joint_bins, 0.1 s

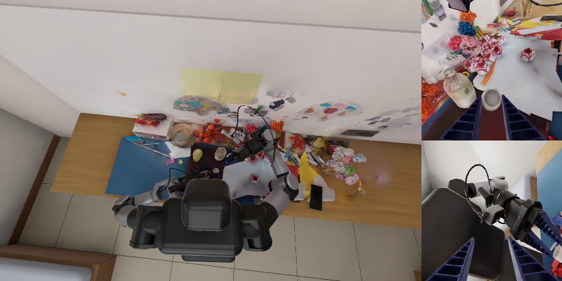R joints -46 -50 28 -74 -147 103 -117, 275 -96 299, -47 88 0, 40 22 -89, 51. L joints -12 46 -47 -142 20 40 90, 261 -55 159, 42 -82 -40, -91 -38 -17, 31. Camera 66 -43 1244, 34 2 -94, 2 -100 -1

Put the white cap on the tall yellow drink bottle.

128 128 128 128 128 128 128 125 131 134 127 134 129 98 135 59
